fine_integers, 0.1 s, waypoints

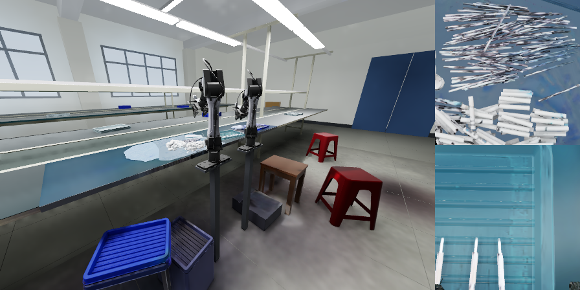R 283 -407 158, 55 -10 -83, -20 -98 -2, 54. L 327 14 224, 54 -7 -84, -14 -99 -1, 72. Camera -543 710 371, 66 -68 -32, -71 -70 0
28254,-40688,15772,29503,-2994,9035,5426,32674,1417,22379,29769,-2084,8829,7167

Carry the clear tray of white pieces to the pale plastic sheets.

29304,-43434,14251,29090,-2860,10097,5282,34363,-2303,20693,29953,-895,8701,6408
